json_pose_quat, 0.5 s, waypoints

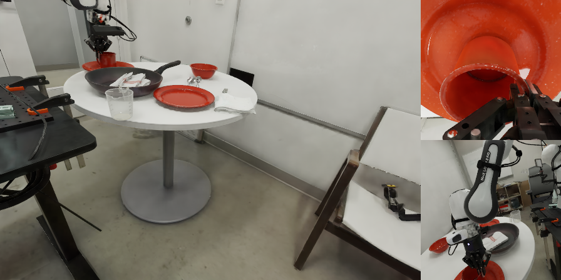R 540 386 76, 0 24 -97, -100 3 1, 6. Camera 15 -763 336, 69 50 -52, 64 -76 11
{"arm": {"position": [0.540, 0.386, 0.076], "rotation": [0.082, -0.690, 0.714, 0.085], "gripper": 0.006}}

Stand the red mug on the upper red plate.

{"arm": {"position": [0.546, 0.390, 0.073], "rotation": [0.089, -0.689, 0.714, 0.086], "gripper": 0.000}}
